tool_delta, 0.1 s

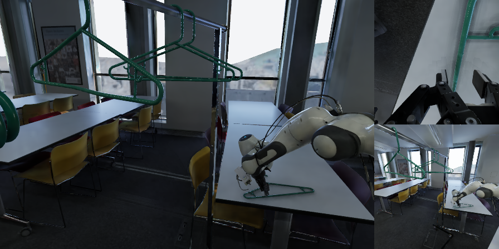R 419 673 1027, 39 92 5, -16 2 99, 42. Camera 710, 0 28 96, 100 -1 0

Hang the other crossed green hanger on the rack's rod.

R507505510498502500501
